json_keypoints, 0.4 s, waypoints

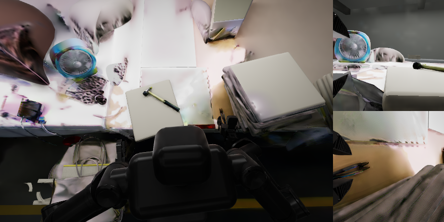R 306 -362 52, 77 -19 -61, -18 -98 7, 40. L 220 291 96, 100 4 0, 0 0 -100, 59. Camera 13 43 1080, 35 -4 -94, -11 -99 0
{"right": {"points": [214.0, -339.5, 124.9, 311.7, -333.2, 49.3, 300.7, -391.6, 53.8]}, "left": {"points": [100.3, 285.6, 96.4, 220.0, 290.5, 56.1, 220.4, 290.7, 135.5]}}

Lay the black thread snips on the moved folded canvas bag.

{"right": {"points": [262.6, -353.9, 85.1, 360.0, -348.7, 9.0, 347.9, -407.6, 13.3]}, "left": {"points": [100.5, 285.5, 96.5, 220.1, 290.5, 56.0, 220.6, 290.8, 135.6]}}
